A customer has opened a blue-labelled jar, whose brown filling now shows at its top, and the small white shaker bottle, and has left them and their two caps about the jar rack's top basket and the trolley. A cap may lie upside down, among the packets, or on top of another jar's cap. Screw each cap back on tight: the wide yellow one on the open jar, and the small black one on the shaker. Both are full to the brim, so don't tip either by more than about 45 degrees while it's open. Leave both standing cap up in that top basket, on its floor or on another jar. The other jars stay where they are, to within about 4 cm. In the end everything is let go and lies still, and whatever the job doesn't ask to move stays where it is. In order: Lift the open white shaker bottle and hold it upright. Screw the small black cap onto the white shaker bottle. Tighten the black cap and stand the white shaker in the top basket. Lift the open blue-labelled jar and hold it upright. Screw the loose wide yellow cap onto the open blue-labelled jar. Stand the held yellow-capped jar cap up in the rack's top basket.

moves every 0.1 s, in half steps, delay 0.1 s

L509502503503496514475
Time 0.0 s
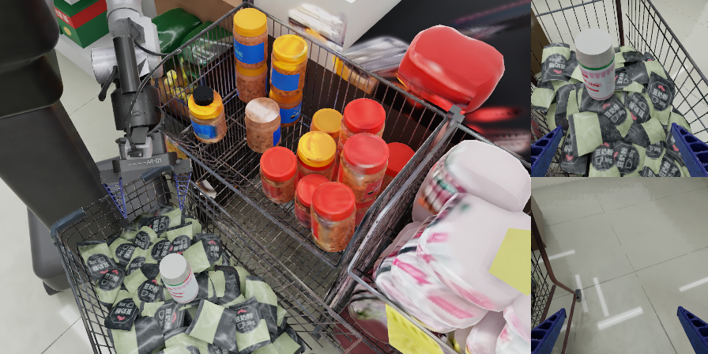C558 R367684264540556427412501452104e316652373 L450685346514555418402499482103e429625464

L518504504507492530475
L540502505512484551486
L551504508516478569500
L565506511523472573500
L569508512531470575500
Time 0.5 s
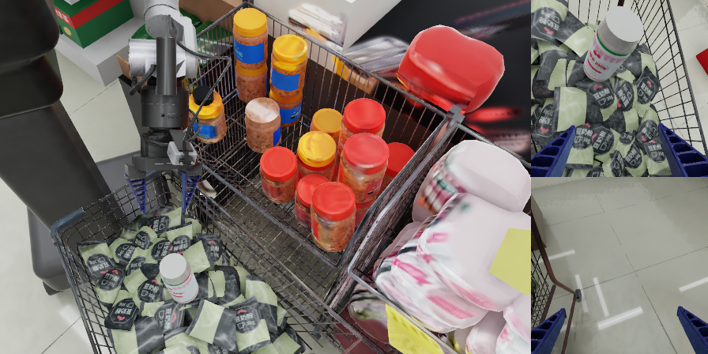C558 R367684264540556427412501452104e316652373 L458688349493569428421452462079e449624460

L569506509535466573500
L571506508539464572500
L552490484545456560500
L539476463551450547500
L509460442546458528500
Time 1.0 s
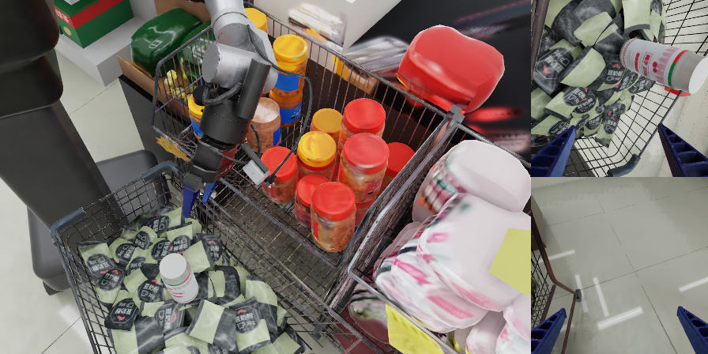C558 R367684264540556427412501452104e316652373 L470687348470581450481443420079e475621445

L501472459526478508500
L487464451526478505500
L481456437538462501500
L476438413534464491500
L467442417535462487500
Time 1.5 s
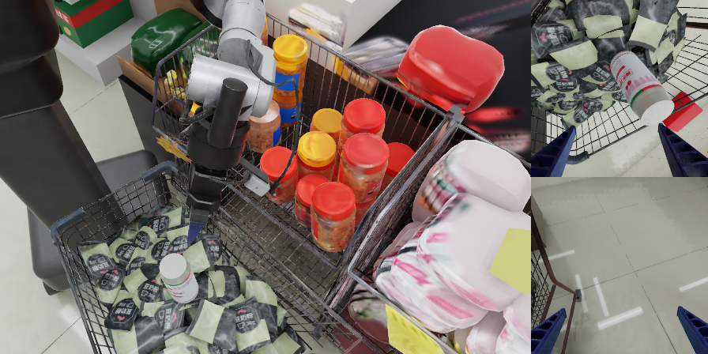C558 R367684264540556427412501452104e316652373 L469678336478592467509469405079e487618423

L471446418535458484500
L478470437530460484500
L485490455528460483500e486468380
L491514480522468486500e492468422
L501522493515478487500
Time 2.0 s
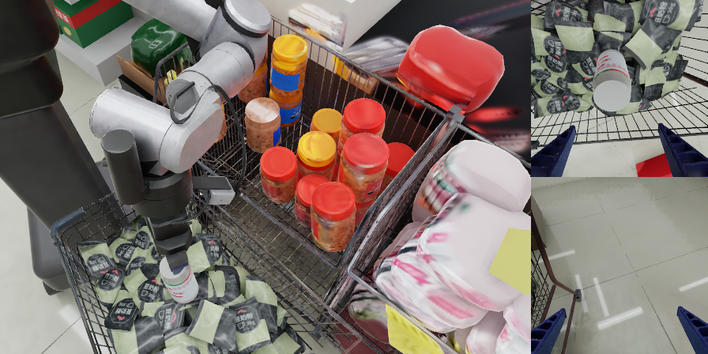C558 R367684264540556427412501452104e316652373 L463671320501600493546493411079e488614387

L500520503510488493500
L497506500
hold
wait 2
L499518507499500501500
L499536516
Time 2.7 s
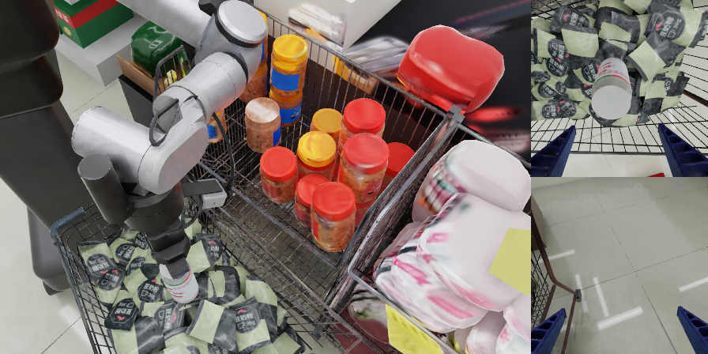C558 R367684264540556427412501452104e316652373 L463674321504600496550495414079e487614382

L496572513504500501500
L492596503506502500500e489518497
L493584504e493510496
L503556503
L503526500
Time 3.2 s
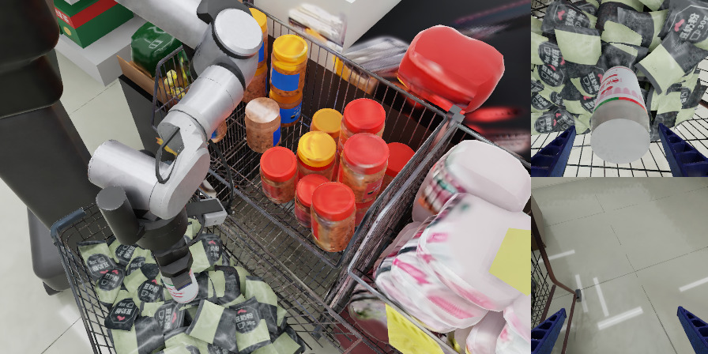C558 R367684264540556427412501452104e316652373 L462692321504600498550496413079e486618384

L499510504
hold
hold
L500502500500500500460
L500502500500500500460
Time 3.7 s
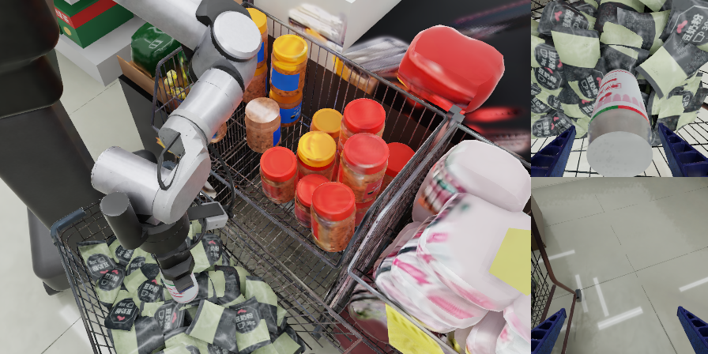C558 R367684264540556427412501452104e316652373 L462693322504600498550497413066e485618384

L500502500500500500460
L499500501501500501460
L499500501501500501460
L499502501500500500460
hold
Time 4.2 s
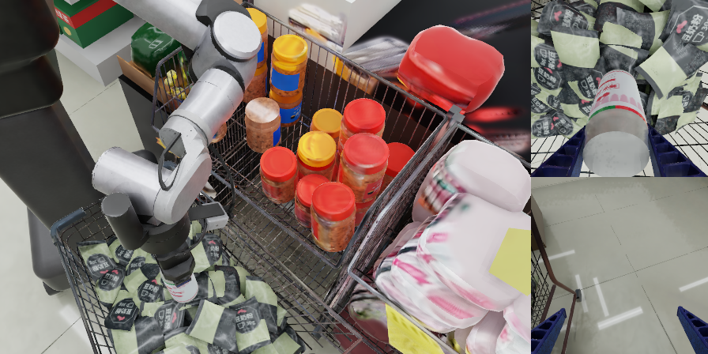C558 R367684264540556427412501452104e315652373 L462693322504600498550497413054e485618384

hold
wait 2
R516504513499494499500 L499484501
R531506528499488499500 L499466501503500500490
R556514555497478497500e456490510 L485446507504502499490
R577514570494470494500e441486509 L469436512504502499490
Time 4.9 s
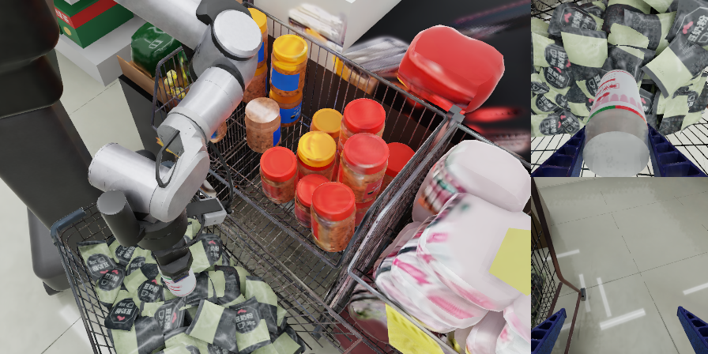C558 R374684269547554430416501445104e313651375 L460688324504600502550500413054e486617384

R589522584493466493500 L442452528500504503490e513472493
R593520585490466493500 L428468536496504504490e514476503
R587524588490468493500 L441482535496506501490
R587522588490468490500e472490497 L458486520496504501490
R582522591490468487500e466490483 L483490509
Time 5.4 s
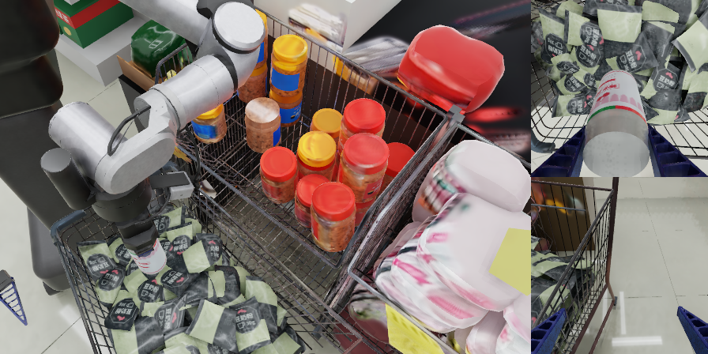C558 R397688289569543442436500423104e304648376 L446682333501600502548501412054e488613383

R580516592491466486500 L494494500e510474496
R575512595494466483500 L501496496e513468493
R569508598494466480500 L506494491
R563508601493468479500 L503494494
R562506600491468477500 L503494494
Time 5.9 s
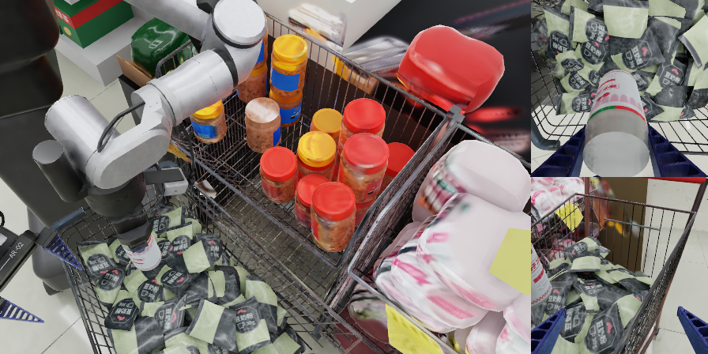C558 R414690311588527461459502409104e298646368 L445681333501600502548501412054e489610382

R559506597493470476500 L501496496
R556506594493472476500 L501498496e507476496
R543508573493480482500 Le508474494
R532506553493486487500
R514504525497492494500
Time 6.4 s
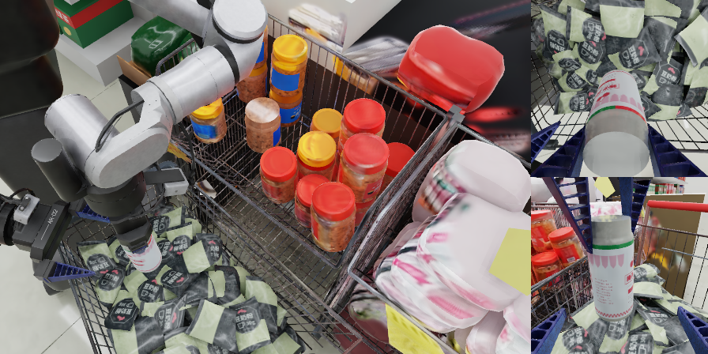C558 R429690334598504481481501402104e303647355 L445681332501600501547500412054e489608381

R504504507
hold
hold
hold
hold
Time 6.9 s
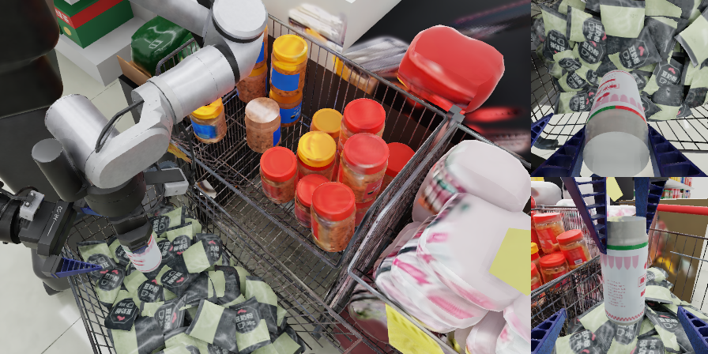C558 R429690334598504483483501402104e305647354 L445681332501600501548501412054e489607381

hold
hold
R520500494500500500480
R541502490500500500480
R573500482500500500489
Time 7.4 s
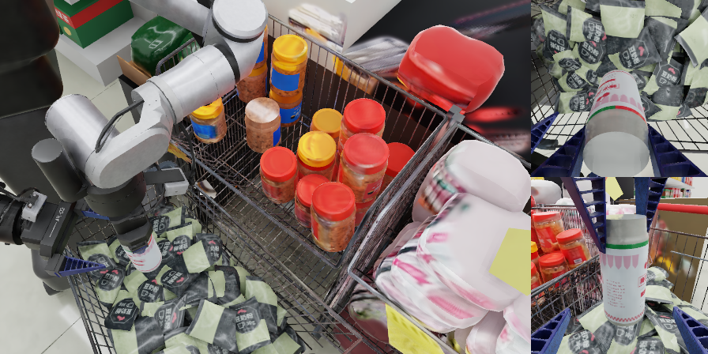C558 R433691334598504483483501401085e309648353 L445681332501600501548501412054e490607381

R592504475
R579500479
R556504485
R528504491501502501460
R510498496500502500460
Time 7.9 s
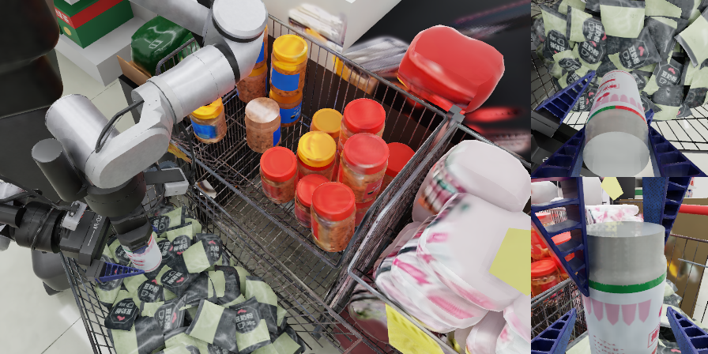C558 R450691330598504483483501401070e323650351 L445681332501600501548501412054e490607381

R500500497500502500460
R500500500500500500460
R501500499500500500460
R501500499500500500460
L499500501500500500525
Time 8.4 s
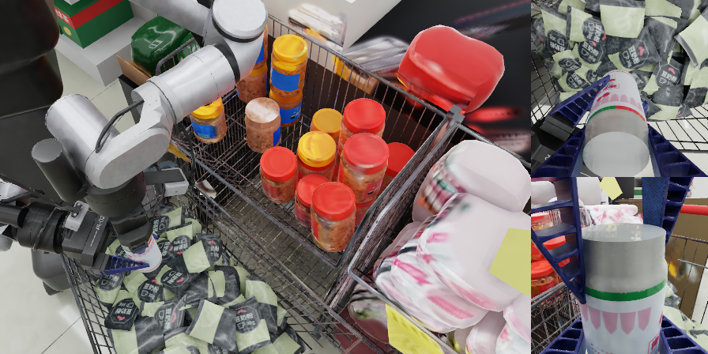C558 R450691330598504483483501402054e324650351 L445681332501600501548501412054e490607381

L499500501500500500525
L499478501500496500521
R501494501 L501456501503492500500
R501494501 L503430500504478501500
R501496501 L503418503509464503500e508446486
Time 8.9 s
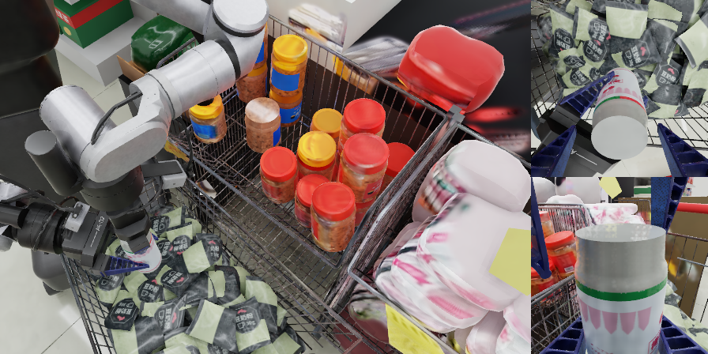C558 R450692330598505483483501402054e324650351 L445673334500600504556504417078e491603382

L522432532511456503500e521438515
L542452560514448500500
L550476586516448498500
L555488596516450498500
L555498601517452497500
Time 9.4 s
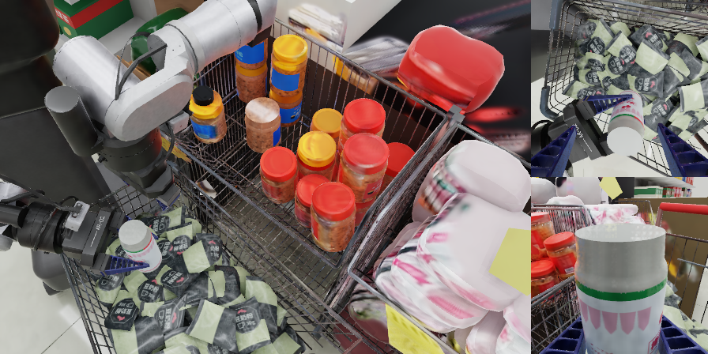C558 R450692330598505483483501402054e324650351 L453661347495599515584512447078e496590391

L558500601516454496500
L555504607514454494500e501414596
L554506608515454493500
L548508614514456494500
L547508615513456493500
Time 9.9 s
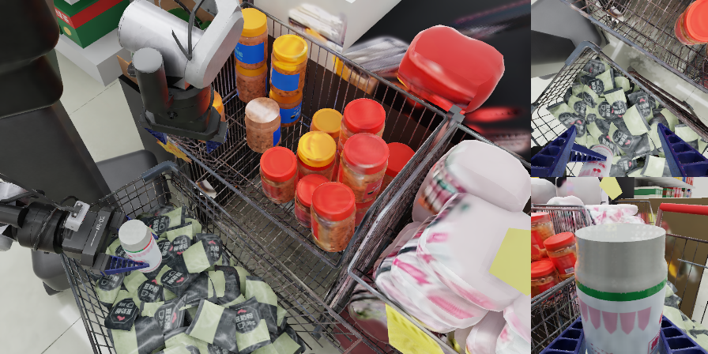C558 R450691330598504483483501402055e324650351 L468661376490597524599511494078e495567416

L541512621510458493500
L534514623507458493500
L526514628506458491500
L520516628501460493500
L517516631500460494500
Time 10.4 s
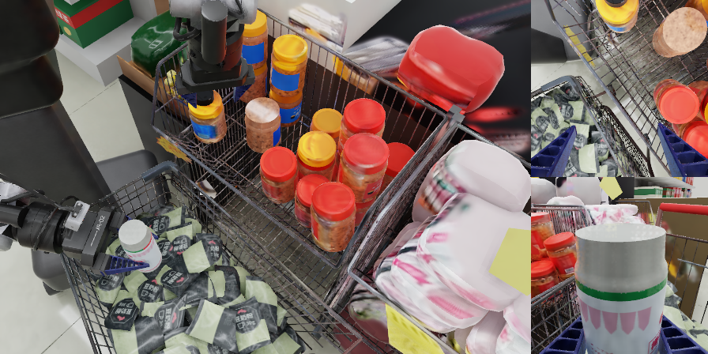C558 R450692330598505483483501402055e324650351 L477664405488597523595504531078e481541427

L517516631500458494500e459462505
L517514626500458494500e473478507
L521514624501458493500
L517510595501468496500
L512508565500478497500
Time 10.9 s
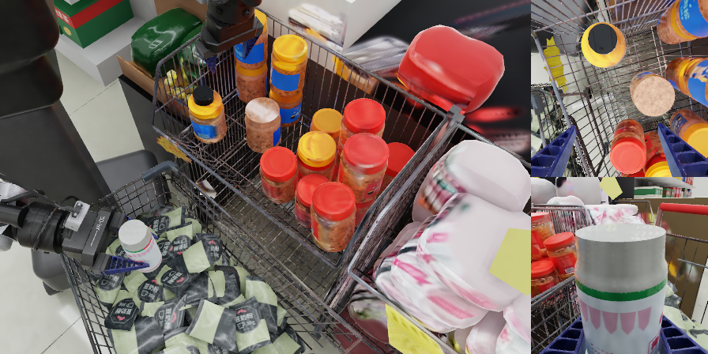C558 R450692330598505483483501402055e324650351 L481668432486598517581501559078e473535430

L507504530499490499500
L503502511
Le503498491
hold
hold
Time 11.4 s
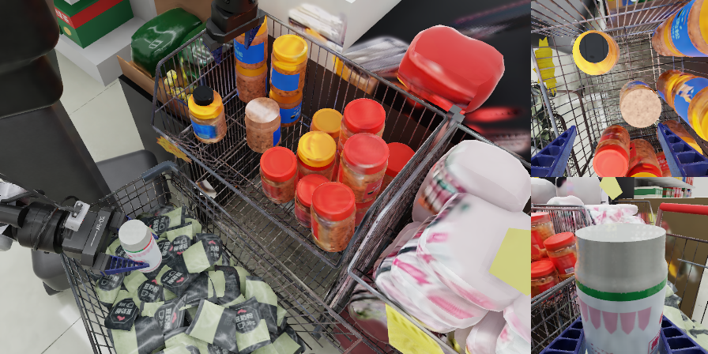C558 R450692330598505483483501402055e324650351 L483669438486598516576501565078e472535433

hold
hold
hold
L494504503500518503500
L490510502499534507500
L480520497496560513500
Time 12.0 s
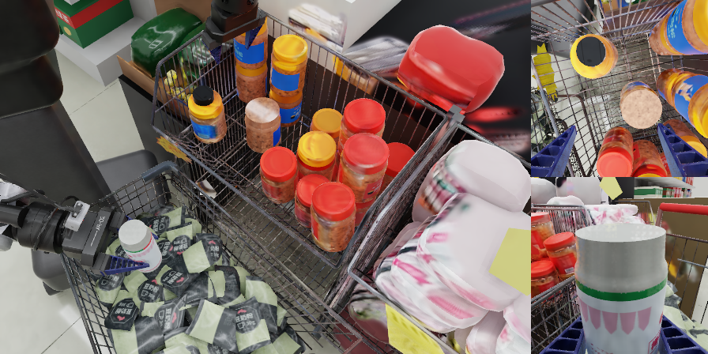C558 R450692330598505483483501402055e324650351 L482670439486597518584502554078e474537432

L476528499495582517500
L470532499493588521500e537526480
L470532499493590524500e538528476
L470530502493590524500
L472530500492590526500
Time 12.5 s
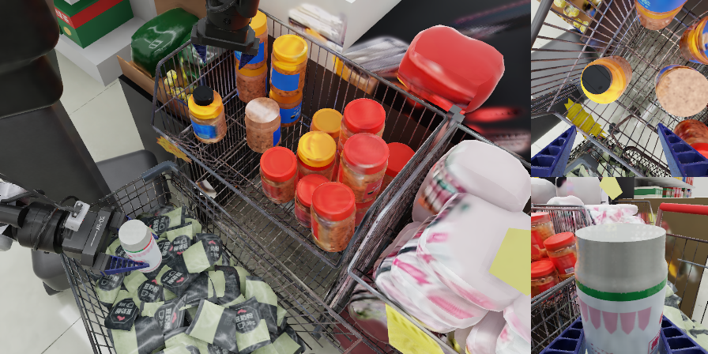C558 R450692330598505483483501402055e324650351 L476677439485596524595521475078e481543430

L469530503490590527500
L472528506488590527500
L470526510486588528500
L470526513486588528500
L469524517485588527500
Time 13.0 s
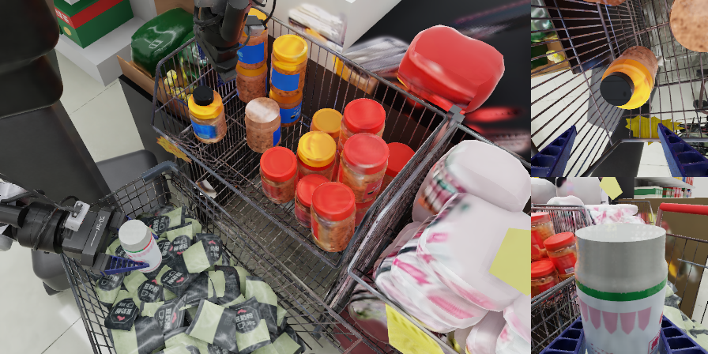C558 R450692330598505483483501402055e324650351 L470685441483595527535532412078e488552428

L466524520483588528500
L465522519482588530500
L468522519482588530500
L473520516481586529500
L479518513481584529500
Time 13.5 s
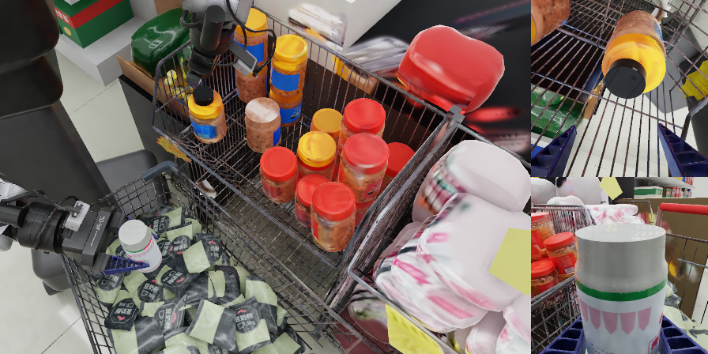C558 R450692330598505483483501402055e324650351 L463691445480595526450513414078e492560428

L489516506485562521500
L497514500490542513500
L501508499496522507500
L500502500500506503500
hold
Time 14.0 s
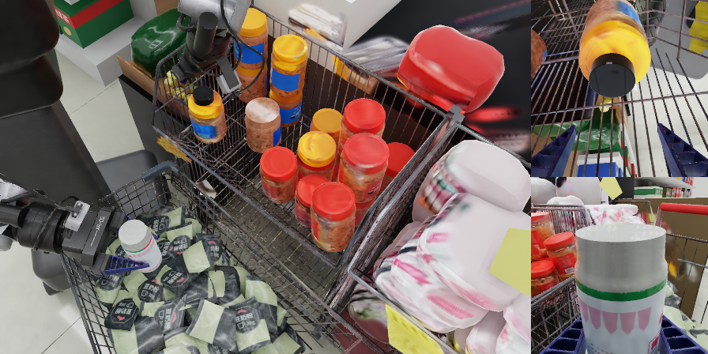C558 R450692330598505483483501402055e324650351 L462694445478594526423500436078e493564427

hold
hold
L511514497
L523528497500500497500
L516558501
L497582503
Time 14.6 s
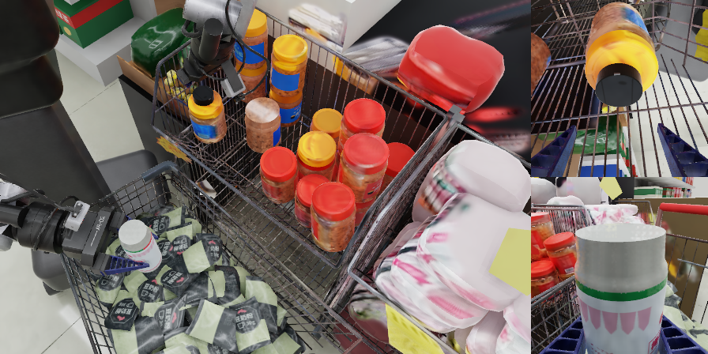C558 R450692330598505483483501402055e324650351 L465700445480595526423501436078e495569427

L492570506
L499548504
L503522503
L501506501
hold
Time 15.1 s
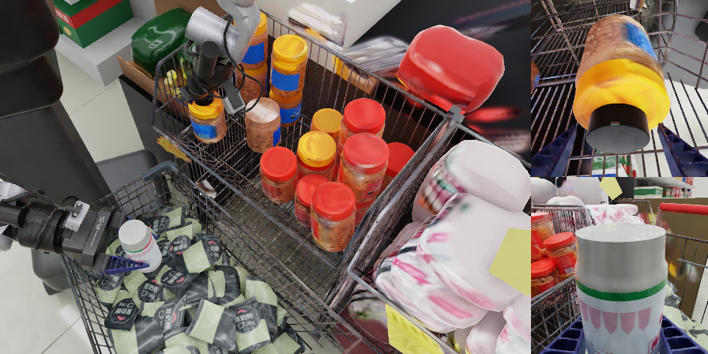C558 R450692330598505483483501402055e324650351 L464711445480594526423501436078e497581426

hold
hold
L499500501499500501460
L499500501499500501460
L501500501501500501460
L501500501500500500460
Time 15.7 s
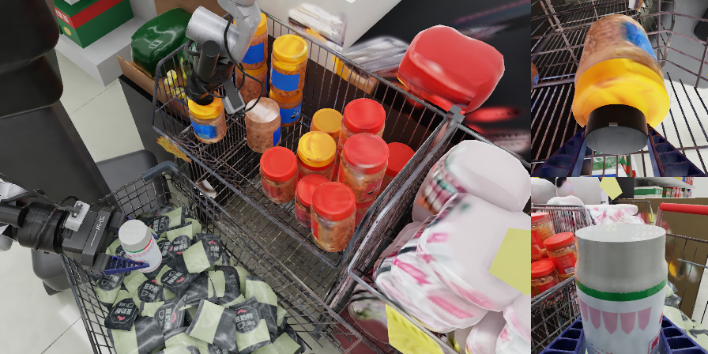C558 R450692330598505483483501402055e324650351 L463711446479594526423500436054e497581426

L503502497499500499460
L497500500500498500460
hold
hold
hold
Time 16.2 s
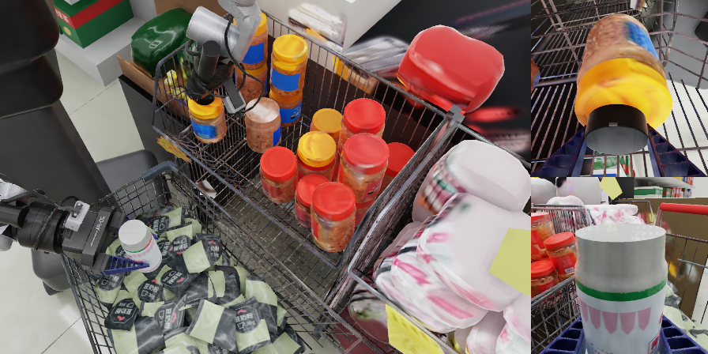C558 R450692330598505483483501402055e324650351 L464711446479594526423501436054e496579426

L499480499500492500490
L499460499500486500490
L498450476500476500490
L494448452499468499490
L493448412497466497490
L489446388499466499490
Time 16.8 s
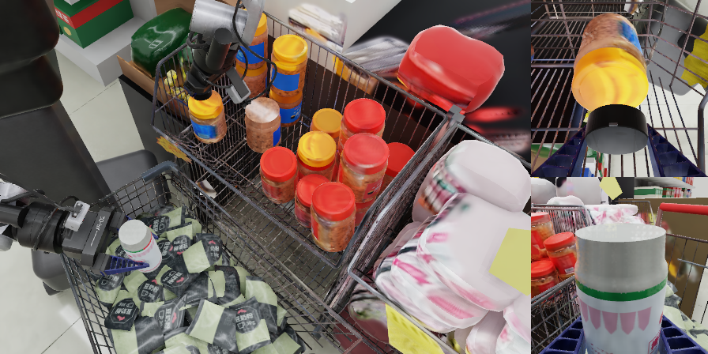C558 R450692330598505483483501402055e324650351 L463699437474594521442502419054e495569426

L490448373499470499490
L490450373499470499490
L487452370497472497490
L487452373497472497490
L483452371496472499490
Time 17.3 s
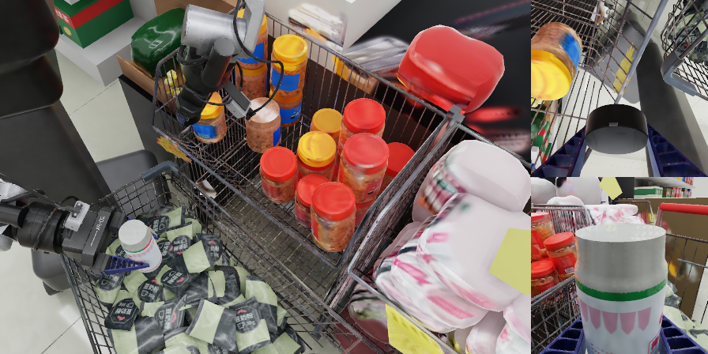C558 R450692330598505483483501402055e324650351 L459686405471595512467502405054e494563424

L484452373497474497490
L480454372497474500490
L479454370497474500490
L480456372499474499490
L477456369499474499490
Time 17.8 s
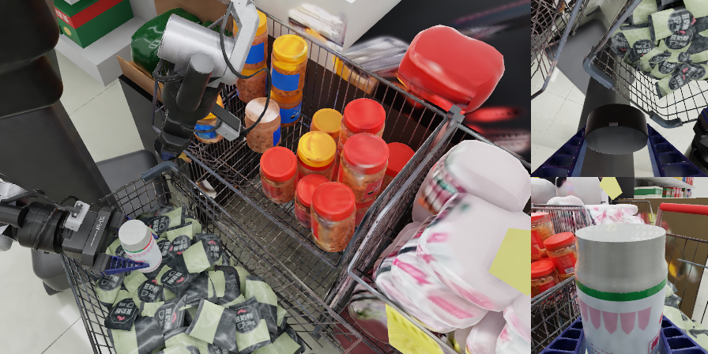C558 R450692330598505483483501402055e324650351 L453674373469595504493502400054e496569417

L474458369499474499490
L474458369497474500490e512570436
L473460370497472500490e506574431
L474464372499468501490
L479482398500470500490
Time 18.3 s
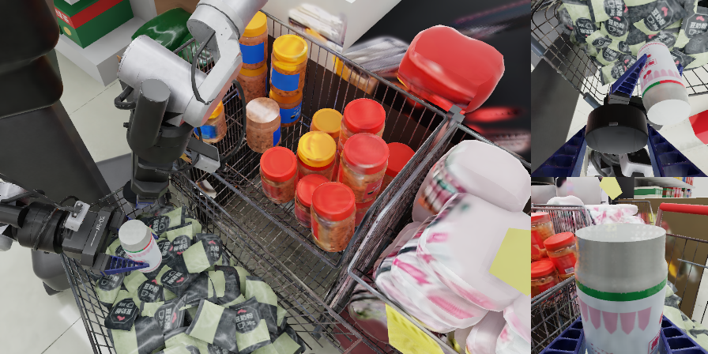C558 R450692330598505483483501402055e324650351 L445664341469595497519503402054e499583403

L486498422499470499490
L494524463501476499490
L498540487500480500490
L501530504501488501490
L499510507
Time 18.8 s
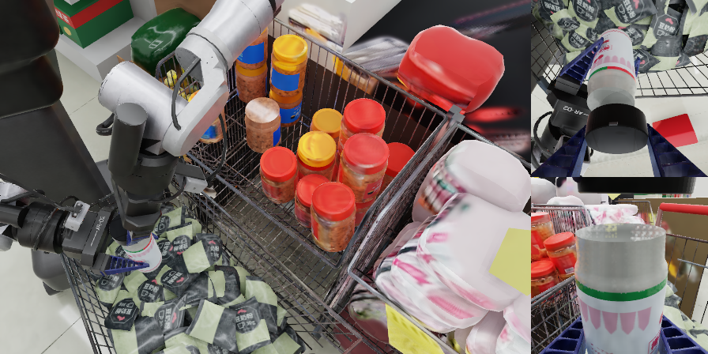C558 R450692330598505483483501402055e324650351 L444669331470595490538502408054e498589395

hold
hold
hold
L503508506497500503506
L506516508493500504500
L504514507
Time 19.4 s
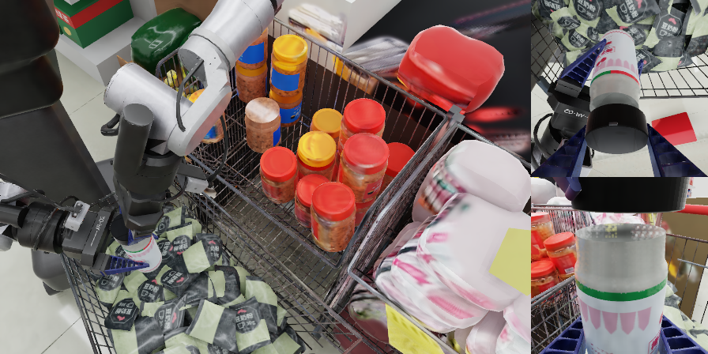C558 R450692330598505483483501402055e324650351 L444670332469594488538501408054e498589396

L500508503
L500514500
L499522501
L501522501
L500518500
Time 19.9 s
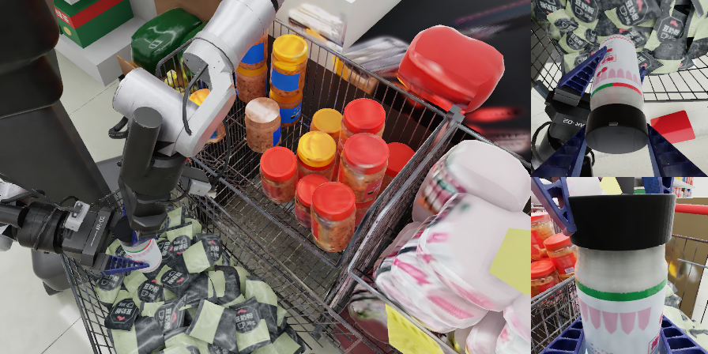C558 R450692330598505483483501402055e324650351 L444674332468594487538500408054e498590398

L500512500
L501506501
R503494500 L501504501
R503496500 L501504501
R503494500 L501504501
R501494499 L501504501
R501496499
R503496500
R503496500
R503496500
R503496500
R501496501
R501496501
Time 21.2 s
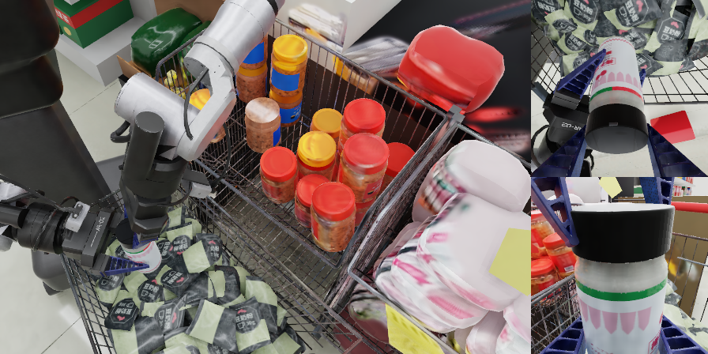C558 R449692330598505483482501402055e324650351 L444675332468594487538500408054e498591398

R501496501 L500504503500500500517
L500504503500500500517
R496510499 L500500500500500500511
R491518497
R493514499 L500496497504500490500
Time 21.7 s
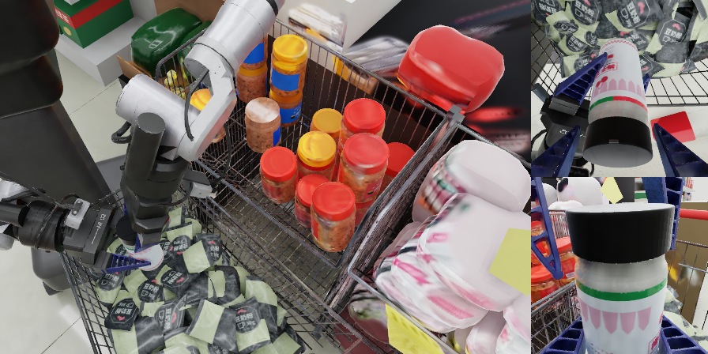C558 R450690330598503483483501402055e324650351 L444675332468594487538500408071e497592395

R496508499 L501496499508500483500
R496506499 L496494499512502470500
R499504499 L500496500518502459500
L493494496512504467500
L497496497508502477500
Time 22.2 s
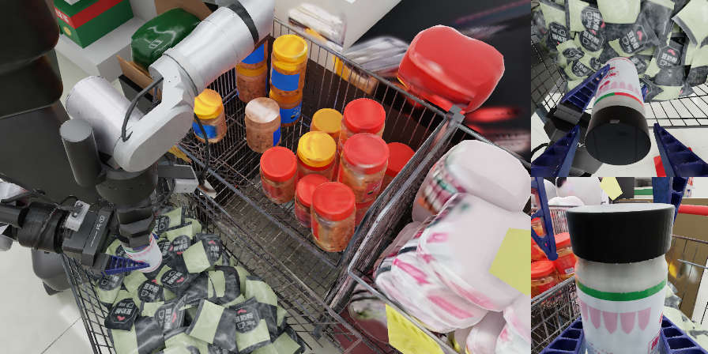C558 R450691330598504483483501402055e324650351 L445675332492600498539501408071e495593385

L501498499504500487495
L500498497501500496495
L500500500500500500491
L500500500500500500491
L500500500500500500491
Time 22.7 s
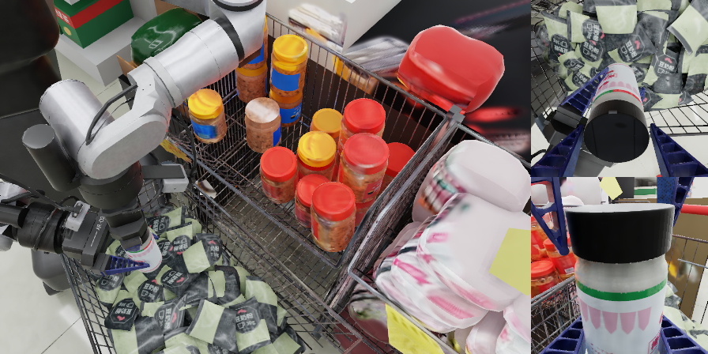C558 R450691330598505483483501402055e324650351 L445674332500600501538501408060e492594379

L500500500500500500491
L500500500500500500491
L500500500500500500491
L500500500500500500495
L500500500500500500495
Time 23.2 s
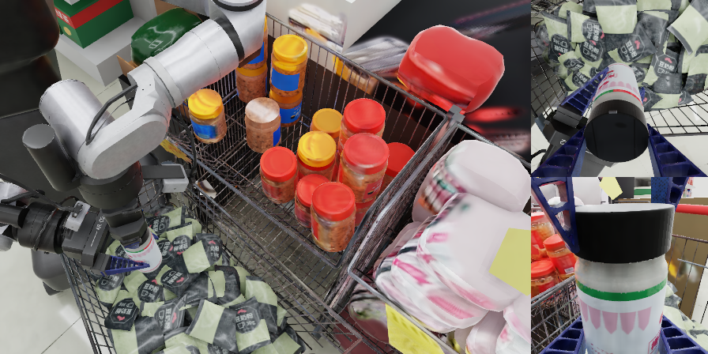C558 R450692330598505483483501402055e324650351 L445674332500600501538501408054e492594379

L500506500500500500495
L500510500500500500506
L499508501500538500500
R501496501 L499504501500576500500
R501494501 L500502503500584500500
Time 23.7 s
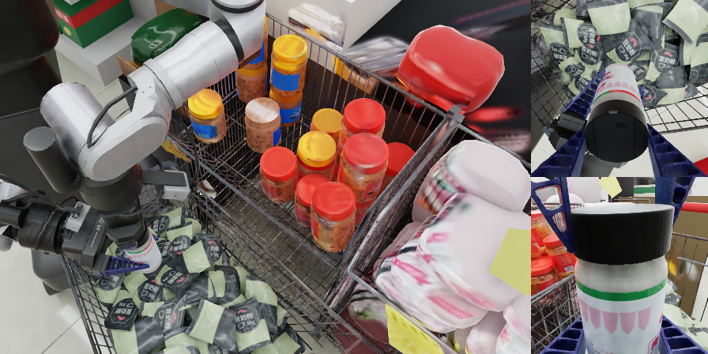C558 R450692330598505483482501402055e324650351 L445675332500600500519500402054e492594378

L500500503500586500500
L499500501500548500500
L499500501501510501500e499512499
Le499512501
hold
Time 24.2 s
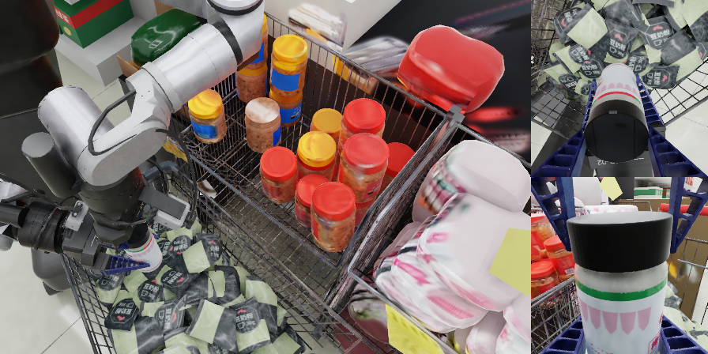C558 R450691330598504483483501402055e324650351 L445675332500600500473500404054e491594377

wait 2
L499504501
L499506501
L499504501500542500500
L499502501500584500500
L500502503500594500500
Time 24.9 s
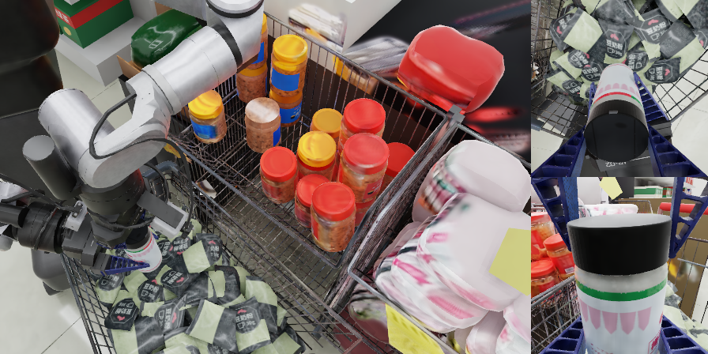C558 R450692330598505483483501402055e324650351 L445676332500600500445500417054e491595377

L500500503500594500500
L501500504501596499500
L501500504501596499500e493512493
L501502504500596500500e496514496
L501502504501594501500
